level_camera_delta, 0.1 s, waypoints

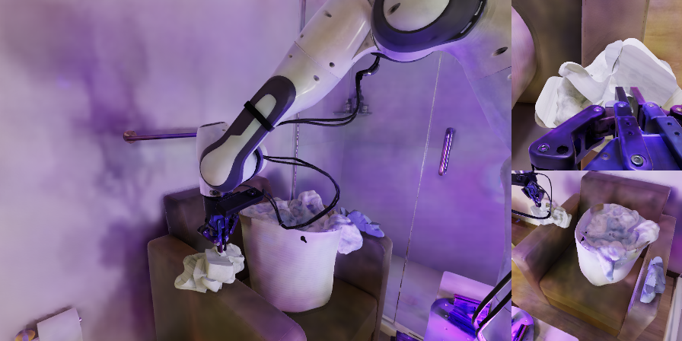R -95 372 638, 4 100 6, -67 7 -74, 10. Camera 439, 0 23 97, 100 -1 0

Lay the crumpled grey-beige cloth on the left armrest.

R498502502500500500490
